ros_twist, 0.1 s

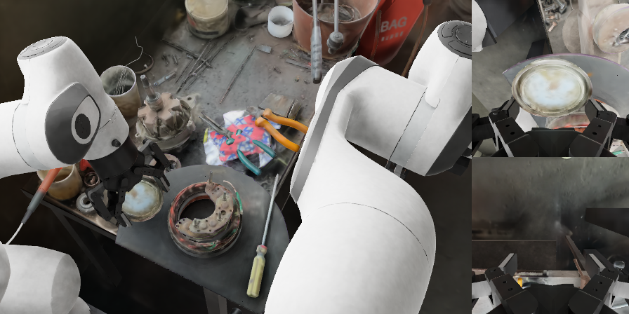R 453 -232 306, 0 0 -100, -100 0 0, 85. L 232 125 253, -13 -41 -91, 97 -25 -2, 81. Camera -29 -182 1102, 43 22 -88, 45 -89 0

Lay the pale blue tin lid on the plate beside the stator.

right_twist: {linear: {x: 0.000, y: 0.000, z: 0.000}, angular: {x: 0.00, y: 0.00, z: 0.00}}
right_gripper: {position: 0.085}
left_twist: {linear: {x: -0.003, y: -0.001, z: -0.062}, angular: {x: 0.04, y: 0.04, z: 0.06}}
left_gripper: {position: 0.071}
